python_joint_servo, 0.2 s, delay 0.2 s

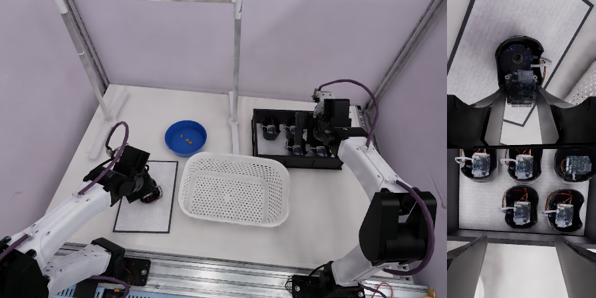R joints 7 93 71 -22 -1 0, 433 -250 167, 72 9 -69, 12 -99 0, 78. L joints -18 60 38 -41 -17 -48, 226 261 91, 50 14 -85, 52 -84 17, 35. Camera -128 1 874, 56 3 -83, 9 -100 3
right.servo_j([0.120, 1.627, 1.246, -0.383, -0.012, 0.003])
right.gripper.move(0.078)
left.servo_j([-0.310, 1.052, 0.663, -0.709, -0.305, -0.829])
left.gripper.move(0.035)

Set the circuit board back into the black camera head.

right.gripper.move(0.077)
left.servo_j([-0.309, 1.126, 0.645, -0.631, -0.353, -0.860])
left.gripper.move(0.023)
